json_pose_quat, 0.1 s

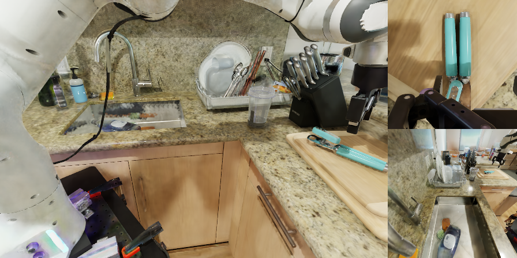R 682 -401 145, 11 -10 -99, -99 8 -12, 89. Camera 43 -437 385, 61 64 -47, 73 -69 0
{"arm": {"position": [0.682, -0.401, 0.145], "rotation": [0.009, -0.675, 0.734, -0.074], "gripper": 0.089}}

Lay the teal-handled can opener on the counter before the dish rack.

{"arm": {"position": [0.694, -0.409, 0.143], "rotation": [0.019, -0.694, 0.717, -0.073]}}
